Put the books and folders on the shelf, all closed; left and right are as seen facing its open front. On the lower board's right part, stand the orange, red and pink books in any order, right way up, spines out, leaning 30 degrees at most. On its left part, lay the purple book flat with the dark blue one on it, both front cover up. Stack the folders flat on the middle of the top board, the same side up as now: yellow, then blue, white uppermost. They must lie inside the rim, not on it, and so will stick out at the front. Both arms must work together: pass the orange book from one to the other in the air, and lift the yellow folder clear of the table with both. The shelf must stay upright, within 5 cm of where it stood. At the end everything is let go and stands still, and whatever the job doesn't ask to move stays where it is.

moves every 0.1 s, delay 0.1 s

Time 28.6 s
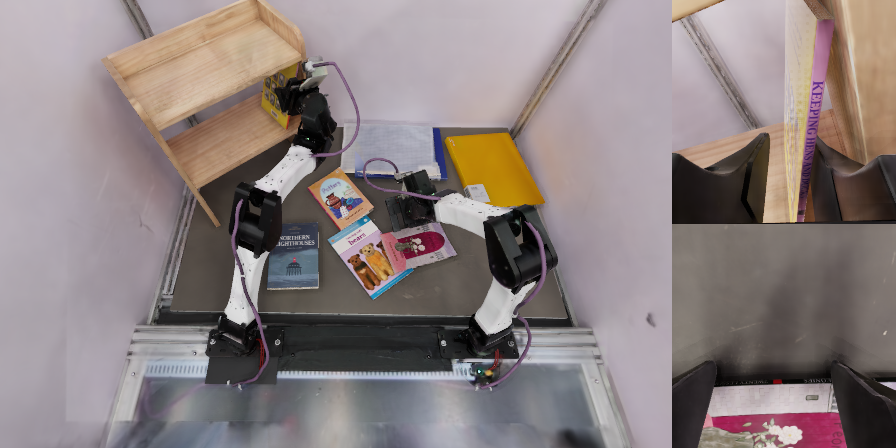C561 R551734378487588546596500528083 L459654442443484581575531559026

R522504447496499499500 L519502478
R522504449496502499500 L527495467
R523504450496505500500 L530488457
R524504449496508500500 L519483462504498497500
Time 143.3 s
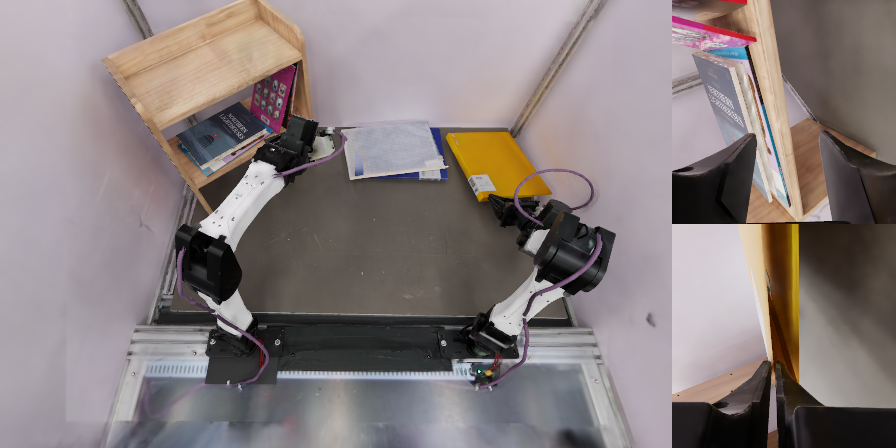C561 R614714394484535592492593463003 L459673403483561577528578444046

R470461452500487519497 L593549494488540492500
R465475443498483515497 L595553494489541493500
R464487440498479511498 L596555491491541493500
R464494440499477508498 L597554490493541493500
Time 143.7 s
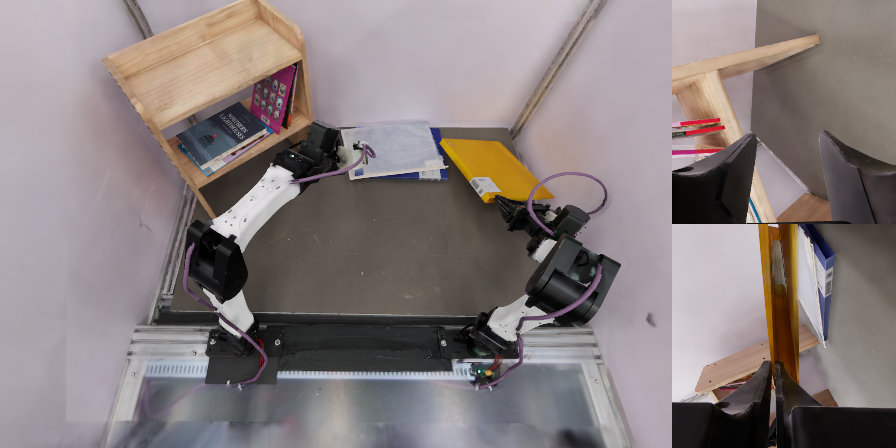C561 R610702384477531592482592465003 L482678403515565575517573434046

R467498447499478506498 L597551488496541492500
R469499454499480506498 L598548486498541492500
R472499465499484506498 L598546484501541491500
R476498474499487507498 L598543482503541490500
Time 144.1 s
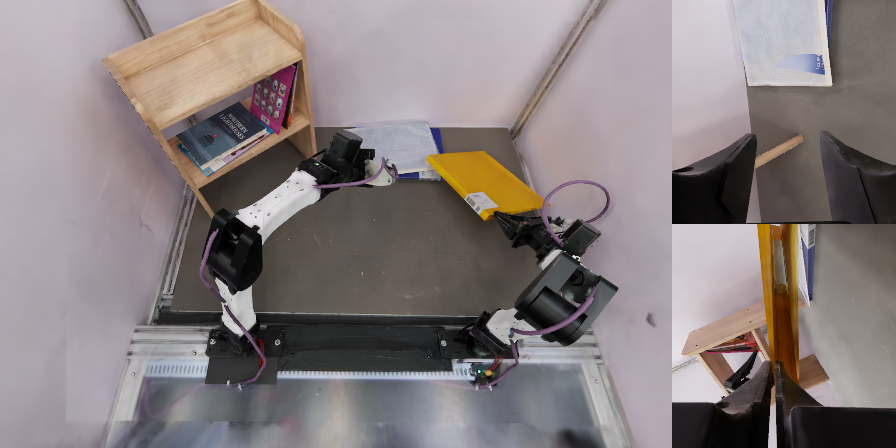C561 R605701369463531587487591462002 L513688402551562560496571430046

R481497483499490507498 L598539480507541488500
R485495488499493507498 L599534478511541486500
R488494491499495507498 L595526477515539484500
R489493493499496508498 L592518476518537482500
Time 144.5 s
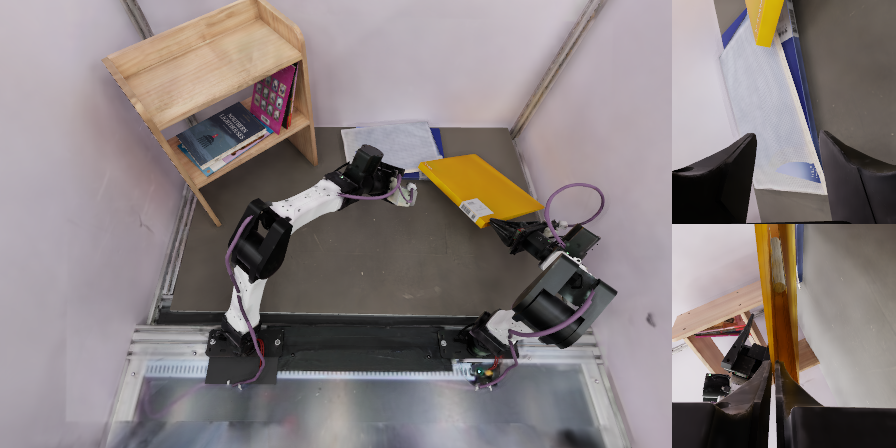C561 R602702365457532585490591461002 L540700399576552540480576438046

R490492494499496508498 L579511477518531483500
R490492494499496508498 L568506478518527484500
R492493495499497507498 L549504481515520487500
R494494497500498505498 L537503483512515490500
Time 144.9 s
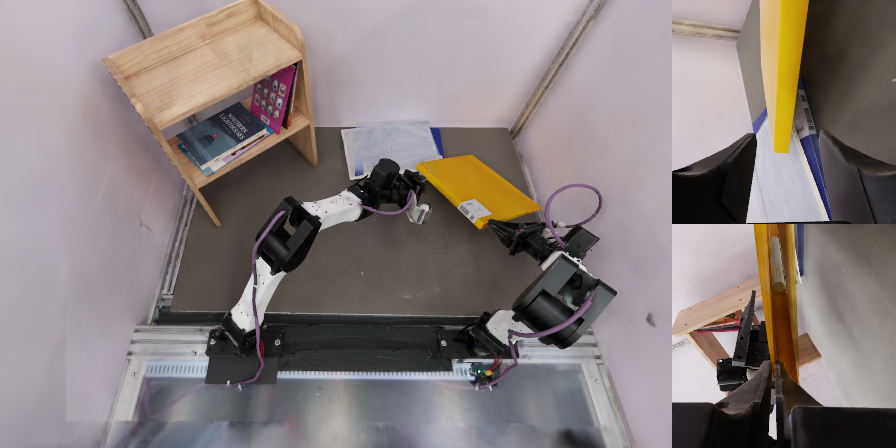C561 R600702364454531584488591460003 L562705395591534523479587456046

R497495499500499503498 L522505486508510495500
R499497500 L514506488505507498500
R501498501 L509510489502505500500
R502499501 L507514489500504501500
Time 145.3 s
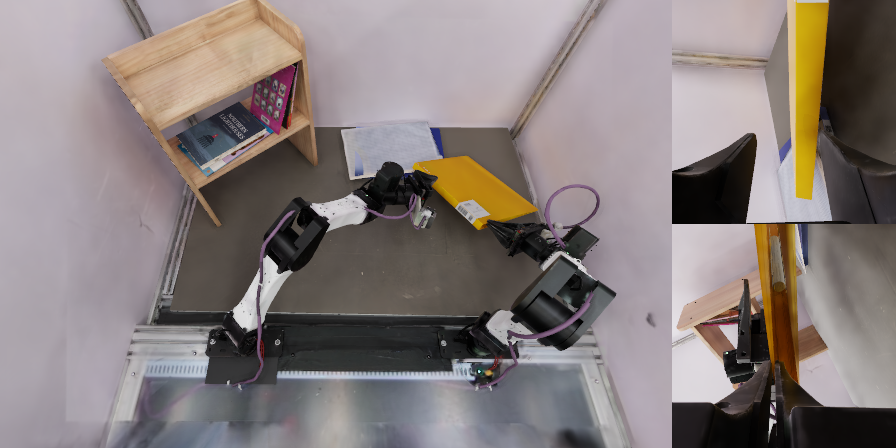C561 R599701363452529583485590459003 L568702394595524518483593466046

R502499502 L506517489499503502500
R502499502 L505518489498503503500
R502499502 L504519490498502503500
R502499502 L502517492498502503500
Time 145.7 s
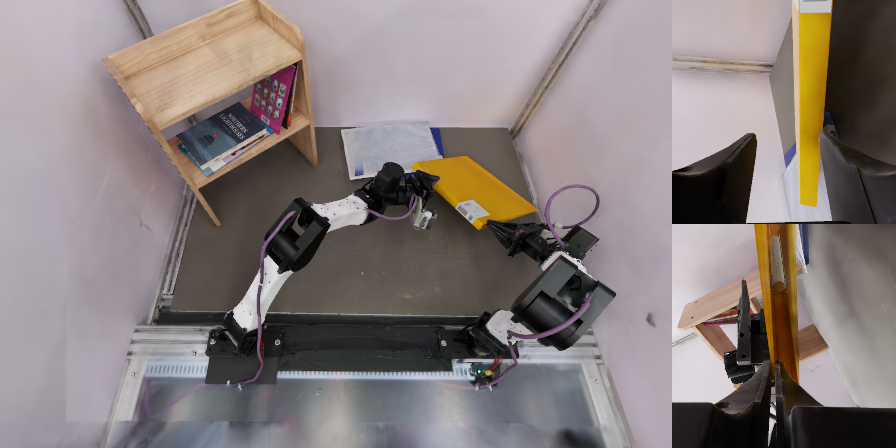C561 R599701363452529583485590459003 L569702393596523517483593468046

R502500502 L500513496498500503500
R502500501 L497510498
R502500501 L497507500
R502500501 L497507500
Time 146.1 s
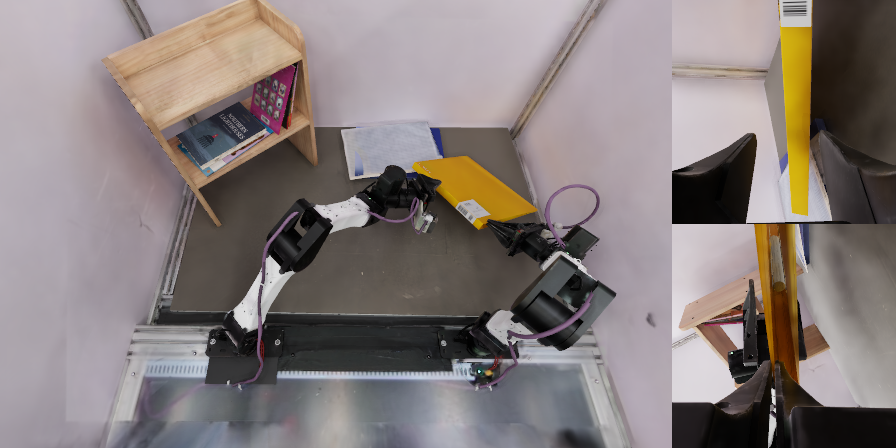C561 R599700363452529583484590459003 L570704391596524515482593468046

L497507500
L497507500
L497506500
L498503500
hold
L499498501
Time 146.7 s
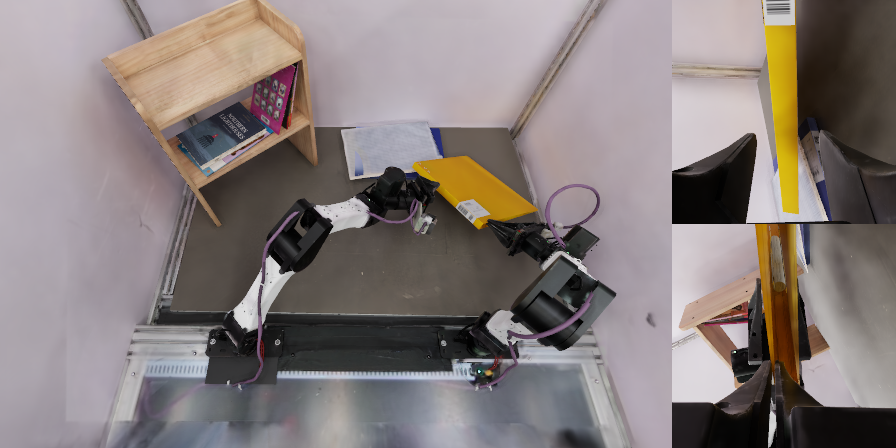C561 R599700364452529583484590459003 L570706391595526515480592466046

L500497501
L500497501
L500497500
L500497500
L500497500
L500497500
L500497500
L506499502
L511500503
L519502504
L527503506501500500500
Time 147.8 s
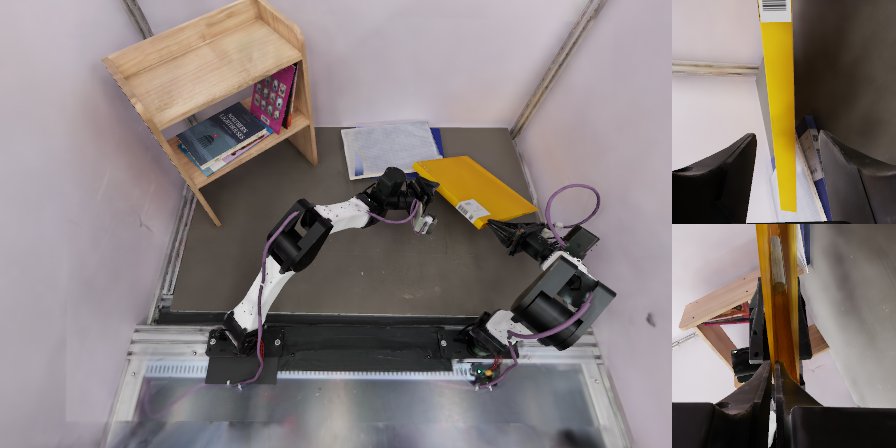C561 R599700364452529583484590459002 L570707391595527515480592466046

L530505506
L530506505
L525505505
L522503506500500500500
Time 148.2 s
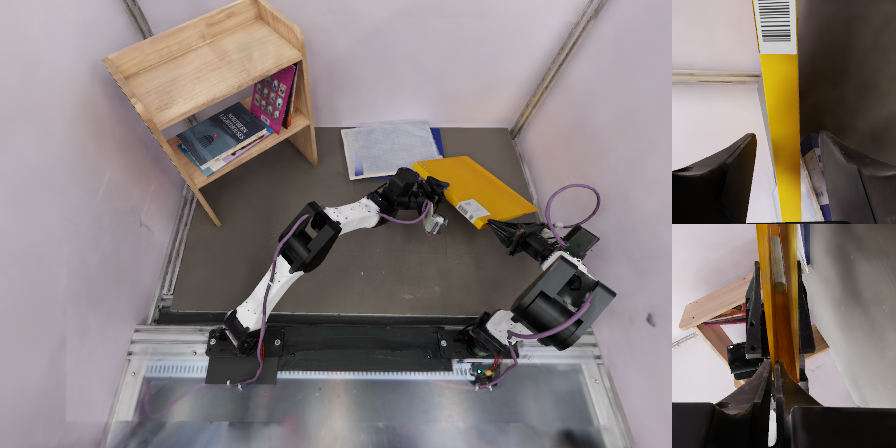C561 R599700364452529583484590459002 L578709392595526515480592467046

L515501505
L511499505
L507499503
L506497502
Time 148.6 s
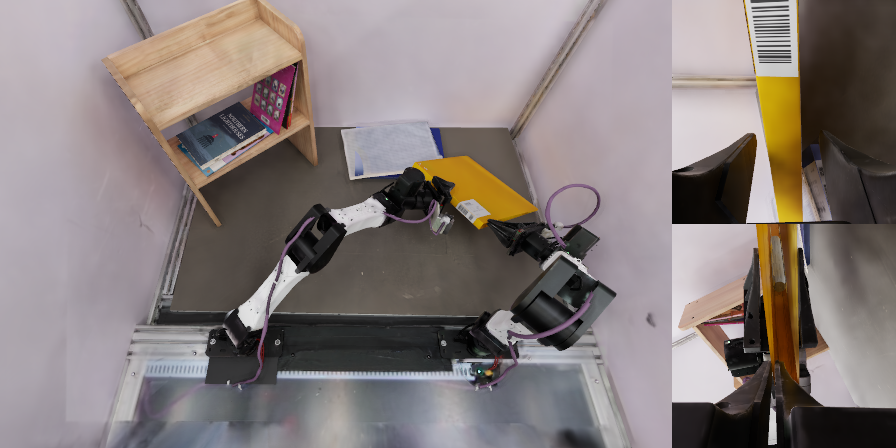C561 R599700364452529583485590460002 L582710393595527515479592467046

L505497502
L505497501
L505497502
L506497502
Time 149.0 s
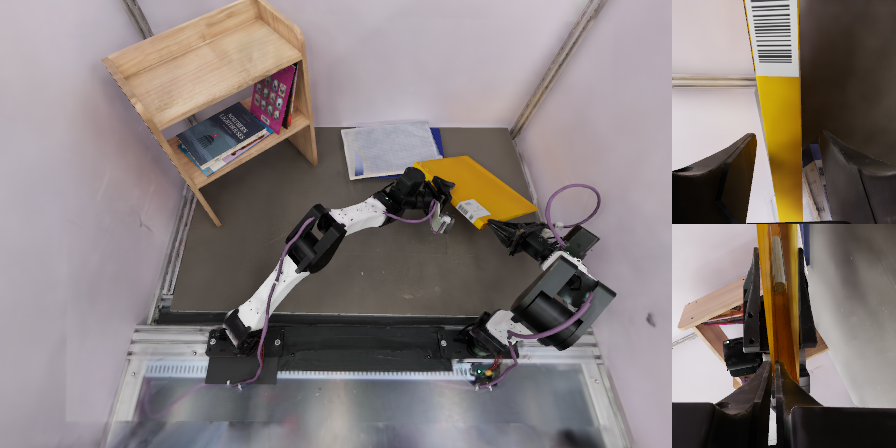C561 R599700364452529583485590460002 L582710393595528515479592467046

L505497501
L503499500
hold
hold
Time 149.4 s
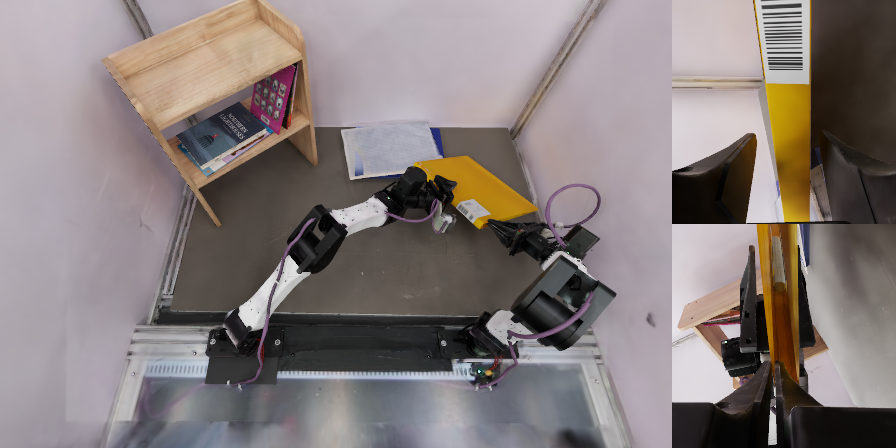C561 R599700364452529583485590460002 L583709393595527515479592468046

L500500501500500499484
L500500501500500499484
L500500501500500499488
hold
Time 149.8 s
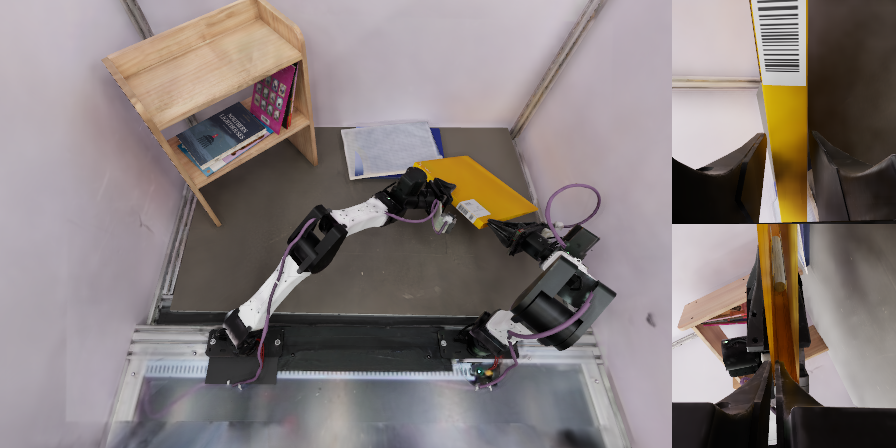C561 R599700364452529583485590460002 L583710393595527515479592467030

L500497501
L500497501
L500497501502500498470
L500497501502500497470
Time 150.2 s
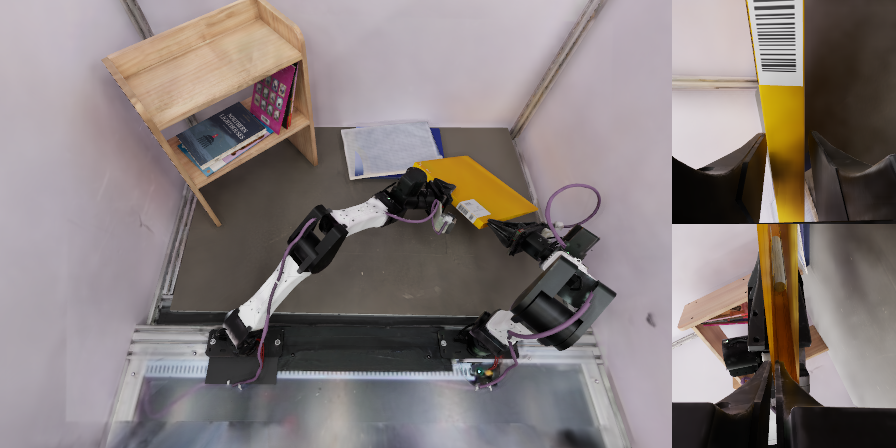C561 R599700364452529583485590460003 L583710393595527515479592466025

L500498501502500497480
L499500500501500497481
L498500500501499498481
hold
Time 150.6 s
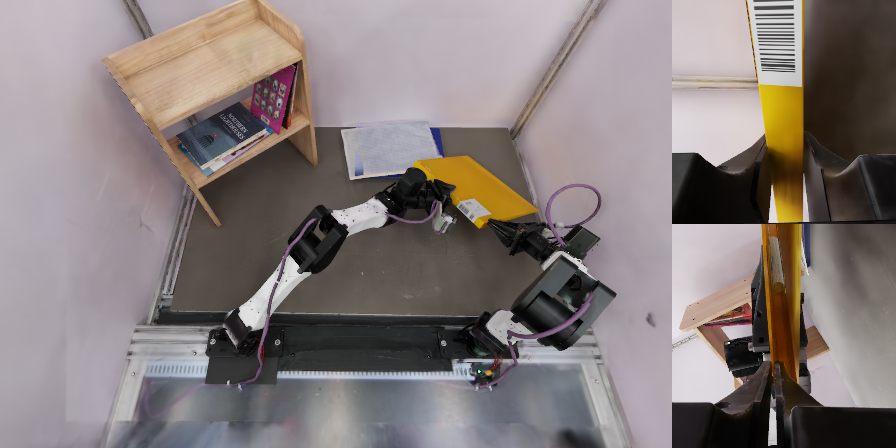C561 R600700364453529583484590459003 L584709394596525515481593468019

R499500498501499500498 L498498499502499499490
R499499497502500501498 L498496498503500500490
R498496495504499500498 L497490496505499500490
R497492493506499500498 L496485493507499500490
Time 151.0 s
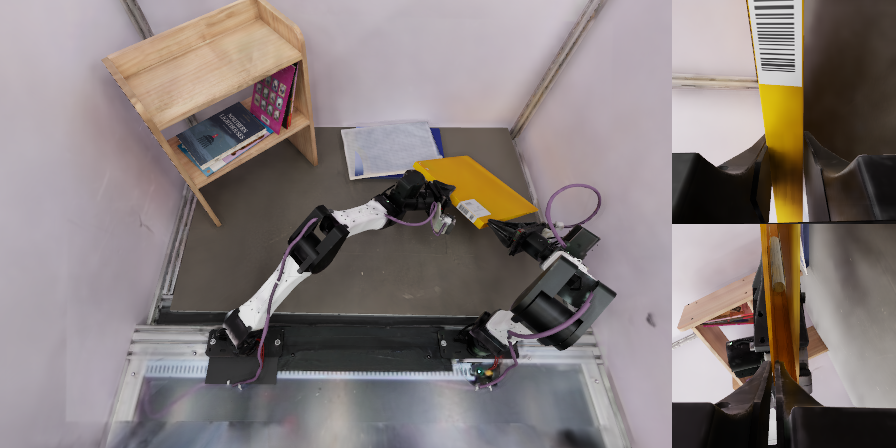C561 R599700364453529583485590460003 L584710393596522516484593468019

R495487489509498499498 L494477490509499499490
R494480487511498498498 L493469488511499499490
R494476487513498497498 L494463489513499498490
R495475488513498496498 L495461490514499498490
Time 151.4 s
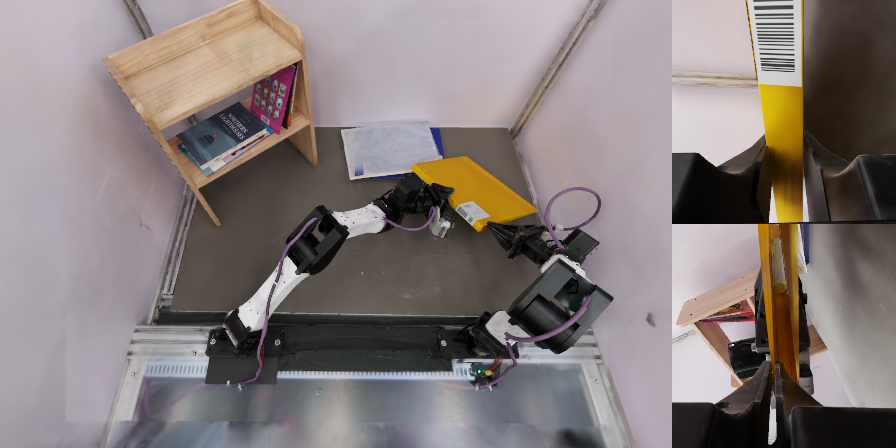C561 R599700362453528583486591461003 L582709391596521517485594469019

R496480490511497497498 L496467492513500498490
R496485493509497498498 L497473494511500499490
R497489495507498499514 L497479496509500500490
R497491496506498500510 L498481496508501501490
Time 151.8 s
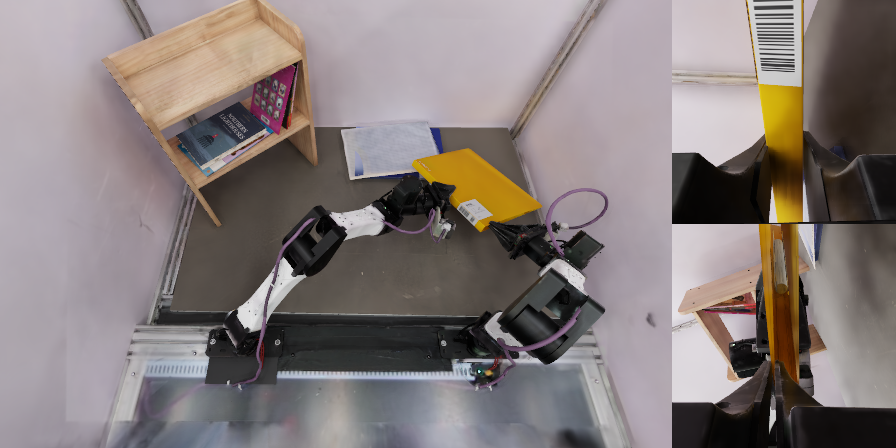C561 R598696360453523585489594468003 L582704390597516520489596475019

R497491496506498500508 L498482496508501501490
R497492495505498501500 L499479497508501501490
R497492496505498501500 L499479497508501501490
R496492496504498501500 L498479497507501501490
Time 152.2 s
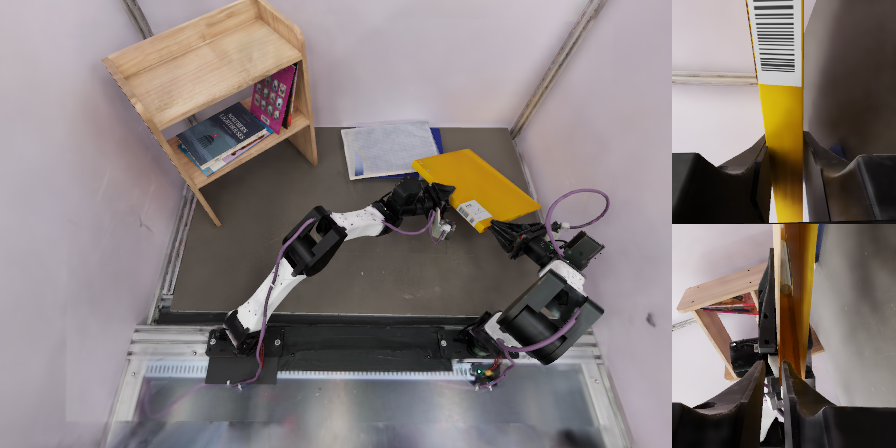C561 R598695360454522586490595470012 L582704389597516520489596476019

R498492494503498501500 L498481498506501501490
R501494491 L499487498504500501490
R507497485 L500494499
R510498480
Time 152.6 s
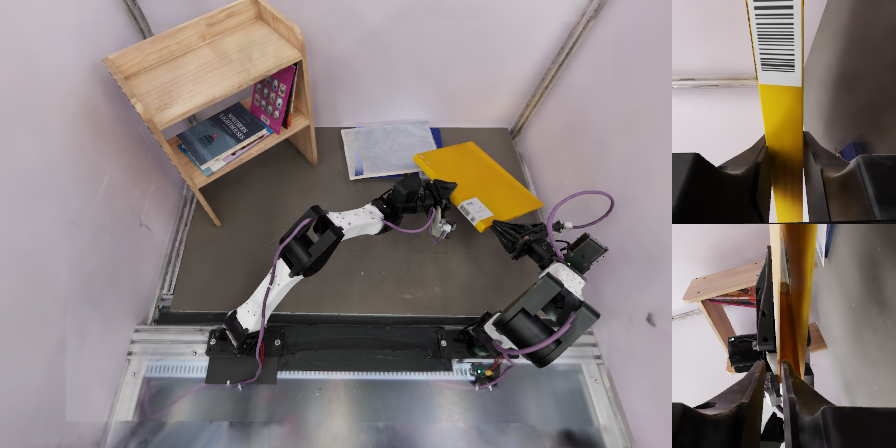C561 R598693358453518586491596475012 L581699389597516520487598482019

R510496479
R506499478497497502500 L501493501
R498503479496496504500 L499484502501499496490
R493502481496496505500 L496477504503499496490
